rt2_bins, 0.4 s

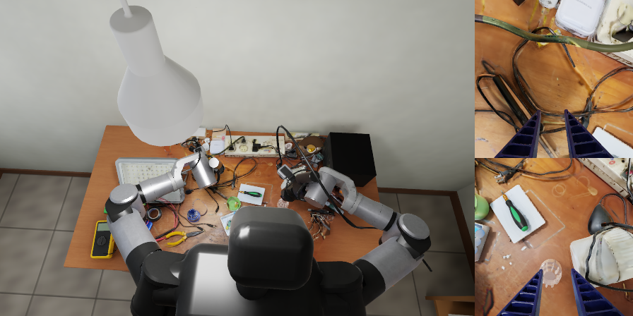R 389 -146 136, 31 32 -89, 71 -70 0, 35. L 467 161 87, 40 -3 -92, 40 -89 21, 30. Camera -20 29 1246, 44 3 -90, 6 -100 0

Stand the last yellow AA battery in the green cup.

0 128 128 128 128 128 128 166 148 145 113 159 96 87 181
